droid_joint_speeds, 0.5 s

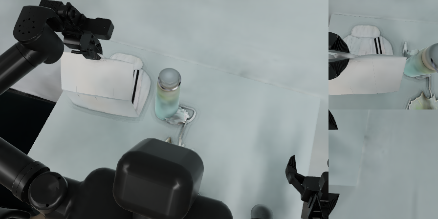R joints 24 -8 -48 -161 -26 61 37, 369 -347 957, 94 22 -25, 23 -97 2, 94. L joints 81 106 105 -111 8 38 -89, 478 337 1025, 25 -20 -95, -97 -2 -25, 9. Camera -218 -100 2011, 49 16 -86, 30 -95 0

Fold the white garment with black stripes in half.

[0.00, 0.00, 0.00, 0.00, 0.00, 0.00, 0.00, 0.00, 0.03, 0.11, -0.03, 0.17, -0.03, -0.08, 0.05, 1.00]
